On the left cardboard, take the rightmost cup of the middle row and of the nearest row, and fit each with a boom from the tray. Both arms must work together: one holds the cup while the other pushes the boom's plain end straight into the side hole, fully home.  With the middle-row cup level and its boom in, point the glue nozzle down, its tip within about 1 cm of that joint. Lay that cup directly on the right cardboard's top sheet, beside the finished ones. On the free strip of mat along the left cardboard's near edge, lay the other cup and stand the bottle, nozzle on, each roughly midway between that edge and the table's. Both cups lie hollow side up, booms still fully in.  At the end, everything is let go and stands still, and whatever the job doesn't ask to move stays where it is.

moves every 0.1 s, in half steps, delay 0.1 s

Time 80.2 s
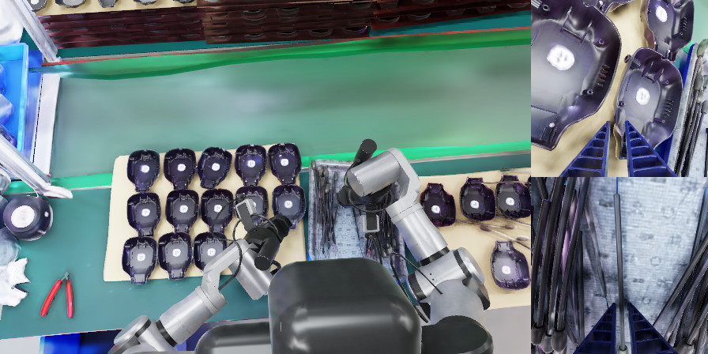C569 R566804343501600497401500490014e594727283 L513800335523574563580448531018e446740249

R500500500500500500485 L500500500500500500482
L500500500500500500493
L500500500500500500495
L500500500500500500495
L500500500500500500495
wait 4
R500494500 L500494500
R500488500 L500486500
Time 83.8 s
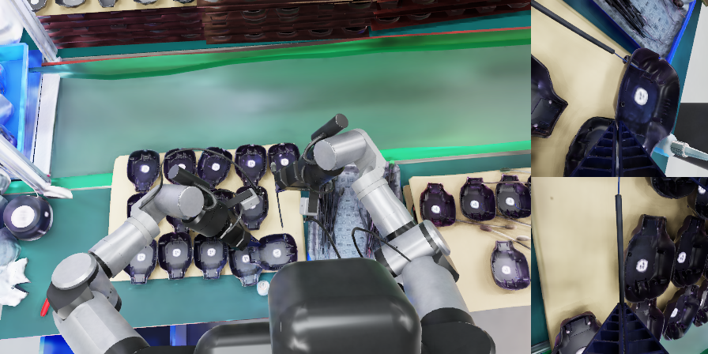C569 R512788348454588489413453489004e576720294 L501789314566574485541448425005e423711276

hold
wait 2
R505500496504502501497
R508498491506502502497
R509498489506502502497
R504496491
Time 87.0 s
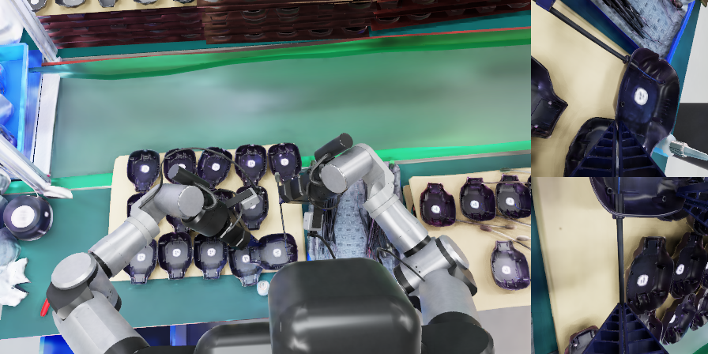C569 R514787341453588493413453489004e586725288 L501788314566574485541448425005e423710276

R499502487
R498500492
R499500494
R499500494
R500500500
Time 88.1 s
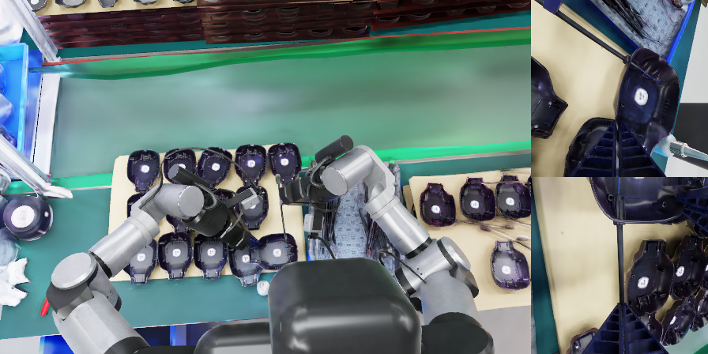C569 R515787339453588493413453489005e587725287 L501788314566574485541448425005e423710276

hold
R500500500502500501491
R500500500500500500490
R500500500500500500495
R501498503
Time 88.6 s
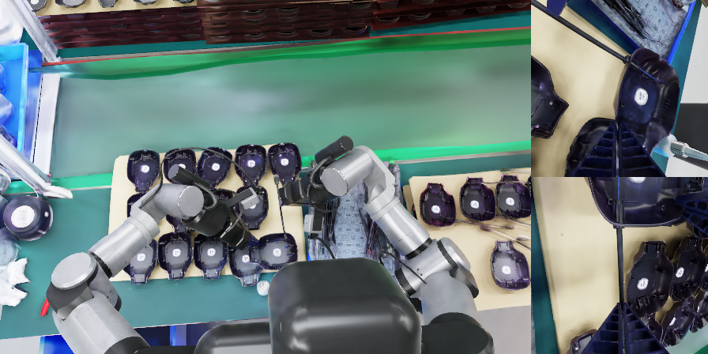C569 R515787339453588493413453489004e587725287 L501789314566574485541448425005e423710276

hold
hold
R503494499500500500510
R507486500500500500510
R518470495500502500512
R524458492500502500507
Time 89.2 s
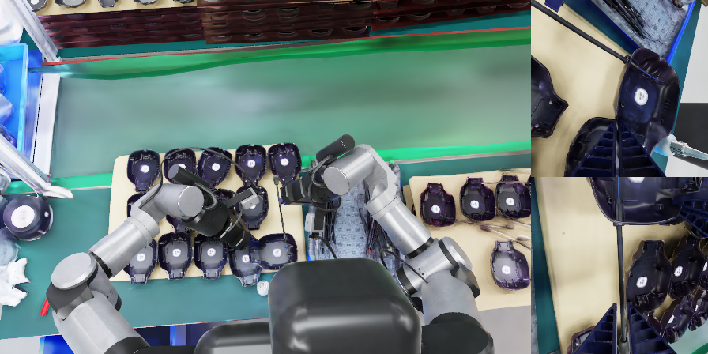C569 R516785339453588493413453489014e589725286 L501789314566574485541448425005e423710276

R527466470498502499506
R527478448496504499500
R522496422492504502500
R519504408490506501500
R520510399488506500500
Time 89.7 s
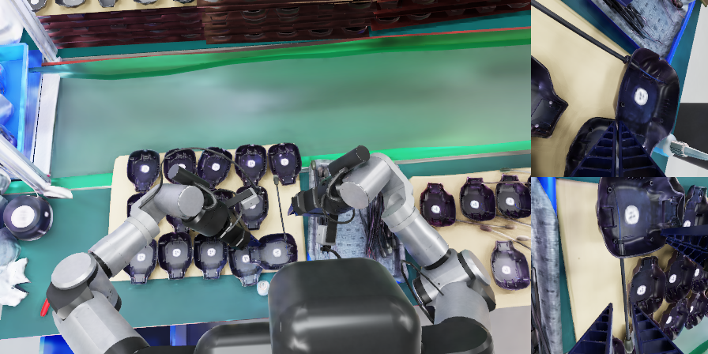C569 R522779327453588491412452494021e597727280 L501789314566574485541448425005e423710276

R519510400490506501500
R516514413490504501500
R511516424493504500500
R501522455e494520458
R491528477e480520473
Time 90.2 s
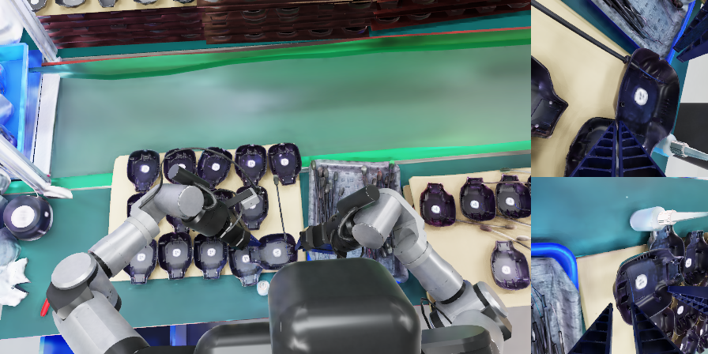C569 R525782307452587487412452502021e604732266 L501789314566574485541448425005e423710276

R485528493
R485532497
R488524497
R492516497
R497508498498500499479
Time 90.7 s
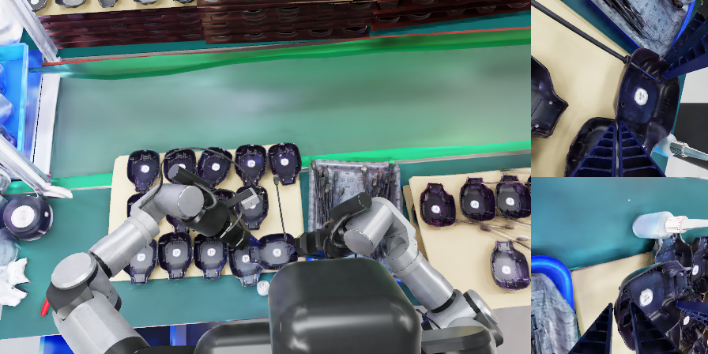C569 R522788305452587487413452502021e601735262 L501789314566574485541448425005e423710276

R499504497498500499479e489506495
R498502499498500499490e491506496
R498502499499500502492
R498500499499500502492
R498500499499500502492
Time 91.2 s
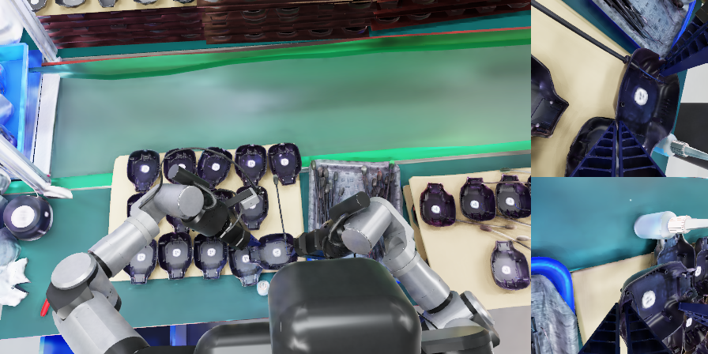C569 R522789305452587486412452502008e599736262 L501789314566574485541448425005e423710276

hold
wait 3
L500500500500500500514
L500500500500500500513
L500500500500500500511
hold
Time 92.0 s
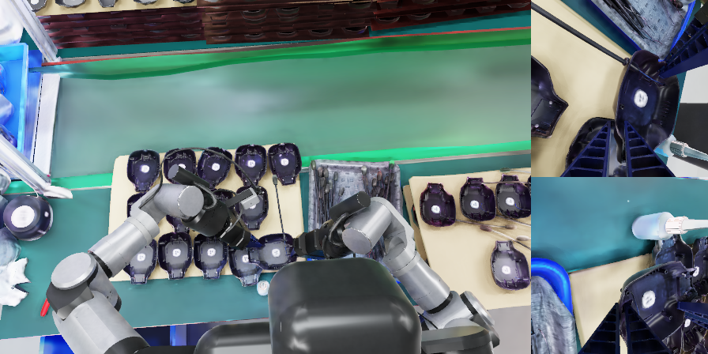C569 R522789305451586486413451502008e599736262 L501788314566574485541448425016e423710276

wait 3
L499496502
L497490505
L493476510
L489466514504500501500
L484468499519502503500
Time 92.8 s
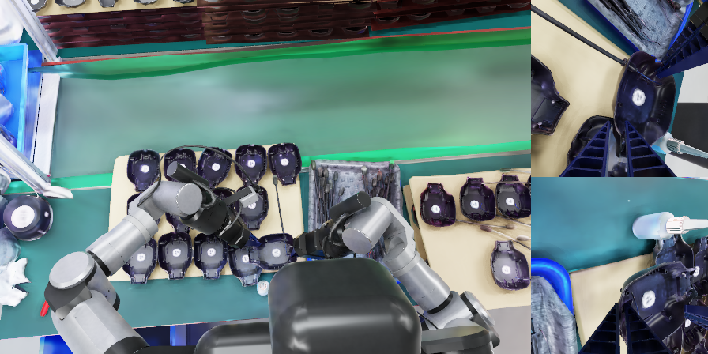C569 R522789305452586486413451502008e599736262 L500786315566574485541448425017e421709275

L479474481531502504500
L477486444541502503500
L474494426551500502500
R503496499e493504496 L474498400548496496500
R506492499e494504494 L475498388544490488500
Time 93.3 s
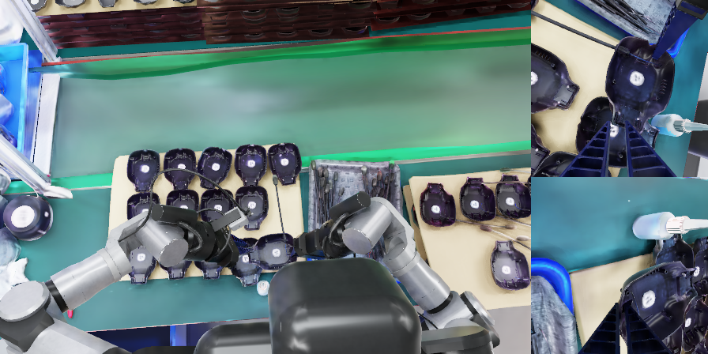C569 R522789305452587486412452502008e599736262 L493781308563576515544481412017e406700258

R509480501500498500492 L478506390534488481513e466484354
R515472503 L487510399529488478513e488500361
R521468509502486501492 L499526425522486476518
R524468511500476500492 L517536442519488471512
R527474517500464500492 L522544459516490475517
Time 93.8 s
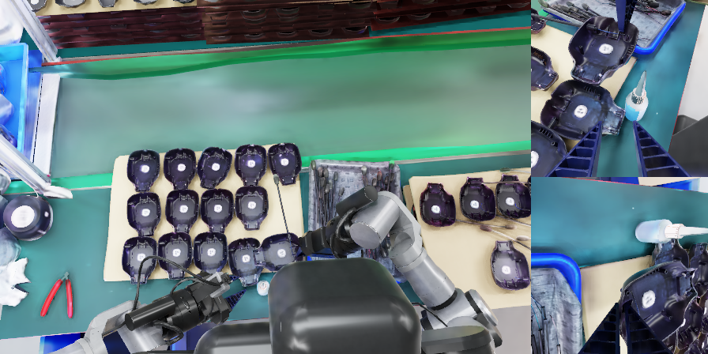C569 R526784305453586482413452496008e601734265 L491783287573554543551500414037e400699229

R527480520500454500492e520450580 L525548466513490480512
R529484521498450499492e517442585 L519534479509494487507
R529488521499450497492 L508524484504496491500
R529488519499450497492 L501512496
R529486519498450499492e486446570 L499508497
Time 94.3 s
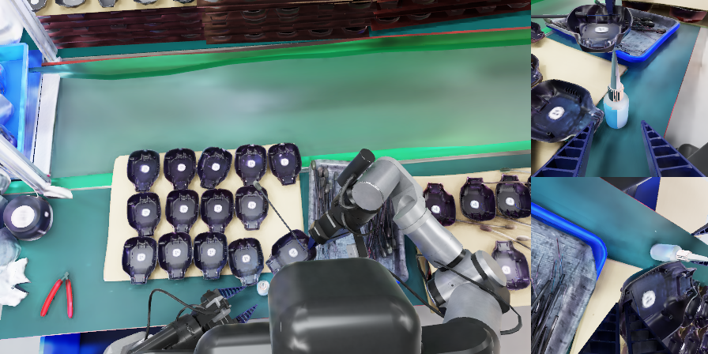C569 R533779309465586464423452459008e602723282 L496790282577538552556500417051e406710224

R527484517498450499492e482440567
R531486522499450497492
R525488516499454497492
R519488515498460499492
R513490509498472499492e484458532
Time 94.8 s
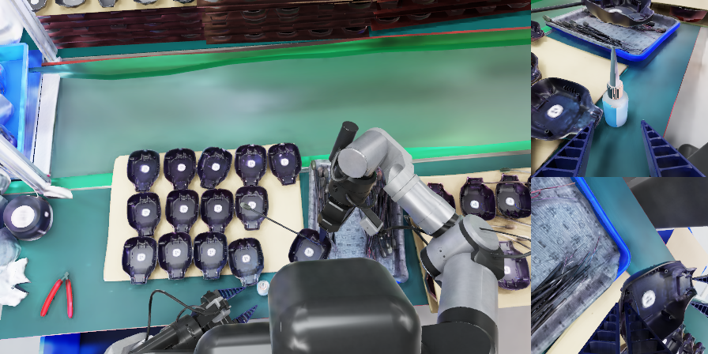C569 R541776313485586452448452430008e596712295 L496791281577538552557500418051e406710224

R507494507498484499492e497460527
R508500505501492498492
hold
hold
hold
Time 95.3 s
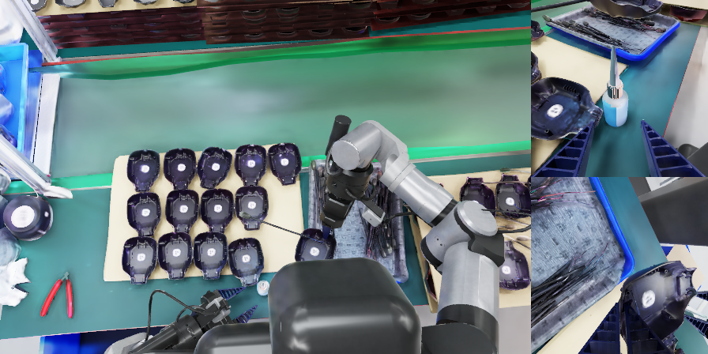C569 R542775314491586450456451425008e595707300 L496791281577538552557500418051e406711224

hold
L505502503
L507504507
L518510516
L528516523
L532518528
L529518529
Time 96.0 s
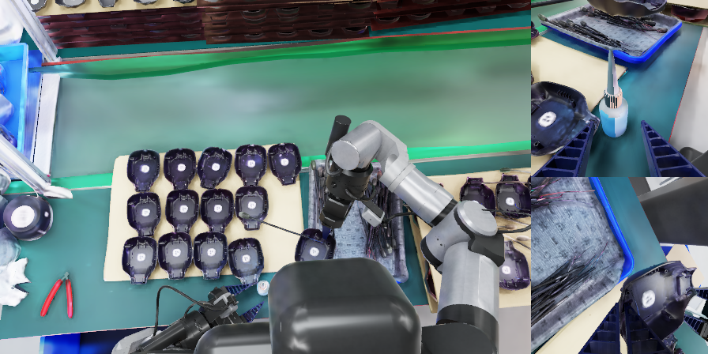C569 R542775314491586450456451425008e595707300 L501793284577538552556499417051e409715225

L522512521
L513506513
L505504508502500501460
L499502504502500501460
L498500503502500501461
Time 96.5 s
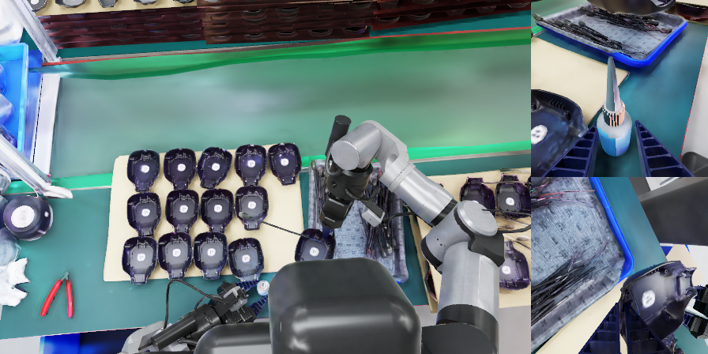C569 R542775314491586450456451425008e594707300 L505796288577537552556500417036e412719227

L498500503500500500467
L498500503500500500467
L497500501500500500467
hold
hold
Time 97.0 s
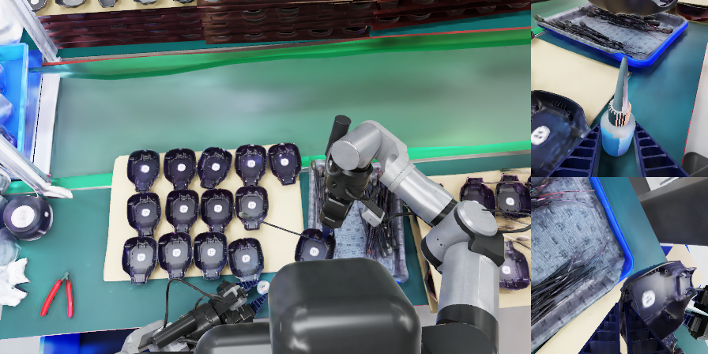C569 R542775314491586450456451425008e595707300 L505796288577537552556500417033e411719227

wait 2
L499490502495498497490
L498478503491496492490
R500498500 L493450510484490477490
R500498500499502497492e507474512 L489428514474486466490
R502500501e507468514 L490418515463486457490
R507502504 L496414517458484451490
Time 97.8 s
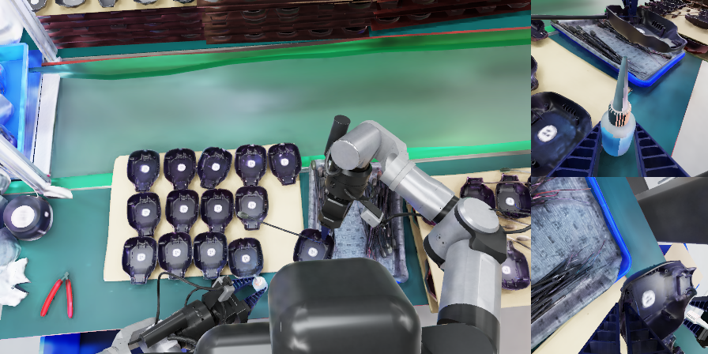C569 R542775314491586449455451425008e595705301 L502785290579532553561474425033e407713231

L507424514448484447490
L518436509441486445490
R500500500e508472510 L522446510437488442490
R501498503e507470512 L525452509436488441490
R507500504 L525454509434488443490
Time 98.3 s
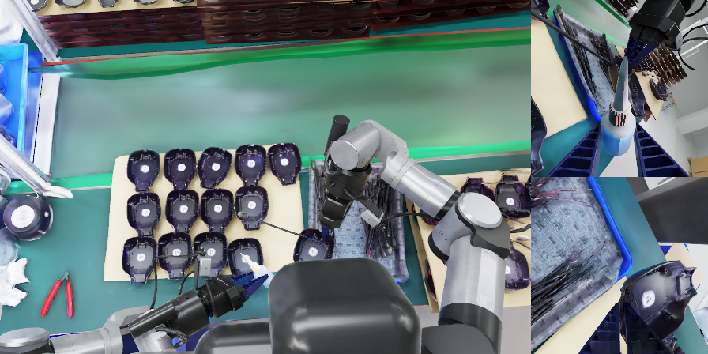C569 R542775314491586449455451425008e596702302 L505768293583518552541416465033e403705242

L525454509434488443490
R500500500 L527454510436488441490
L527454510434488440490
Re505476508 L527462517437494442490
Re503476509 L528466523440498442490
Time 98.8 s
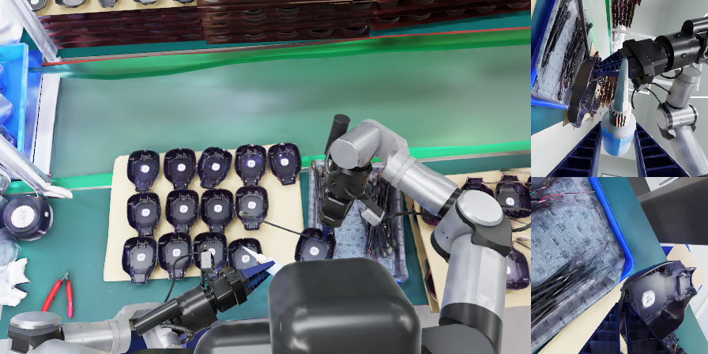C569 R542775314491586449455451425008e596700303 L511757296584506554489404527033e406707250

R503500502 L528476535446504443490e528530535
L529484540449510443490e538536541
L528488549451510444490
L529490550451512444490
L529492547452512445490
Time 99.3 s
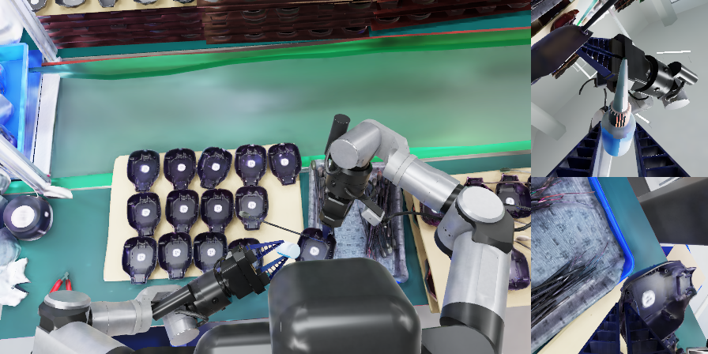C569 R542775314491586449455451425008e596698304 L518751306585487551450448570033e414715259

L529492547452510445490
Re501484506 L525492542456510450490
Re501482506 L523492539462508456490
L515496529475506469490
L511496517486504481490
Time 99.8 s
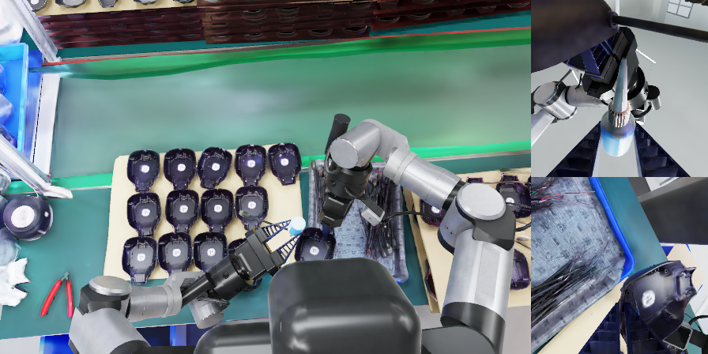C569 R542775314491586450454452425008e596696304 L524749317579470553446505584033e428724266

L505498508494500494490
L503498502e501506491
hold
hold
hold
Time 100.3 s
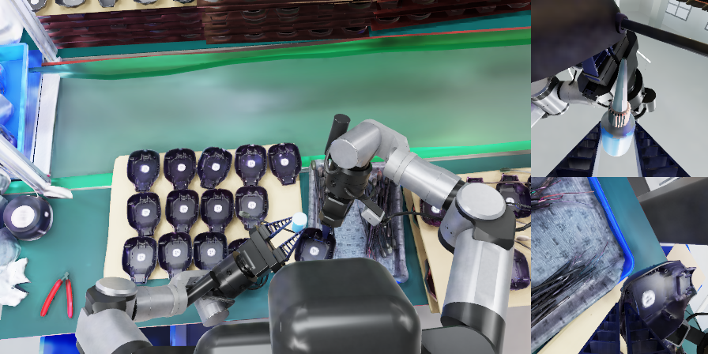C569 R542775314491586449455451425008e596695304 L525749318578468554447511584033e430726266

hold
hold
L503502502
L505504503
L505502503
L504502505
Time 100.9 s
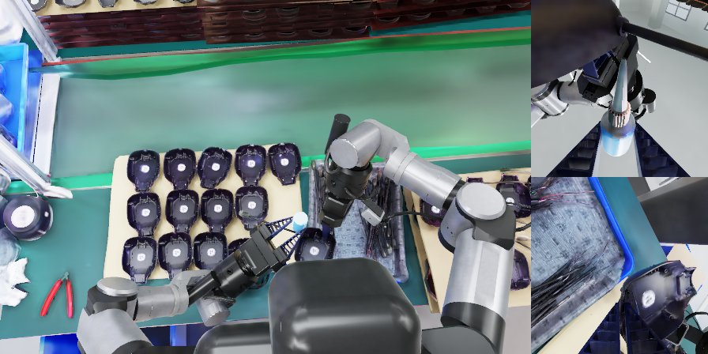C569 R542775314491586450455452425008e596695304 L525749318578468554447511584033e431726266

L507504507
L507504507
L507502507
L506500506
L506500506
